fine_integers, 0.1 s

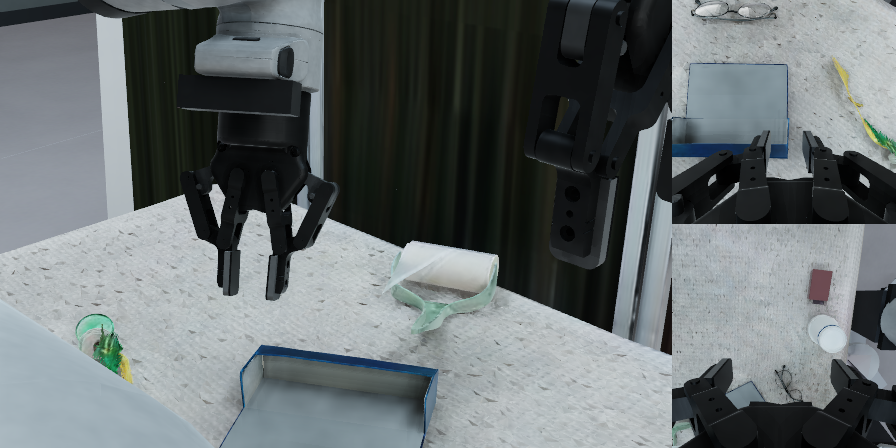R 328 -247 308, -1 2 -100, -100 -1 1, 85. L 439 132 114, -29 -18 -94, -50 86 -1, 30. Camera -27 -415 460, 66 64 -39, 70 -72 0
32783,-24723,30784,-22316,22084,358,8498,43850,13201,11369,7259,-27061,1404,3018

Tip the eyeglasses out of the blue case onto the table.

32783,-24724,30783,-22316,22084,358,8499,43870,13412,12454,7231,-27021,1301,3037
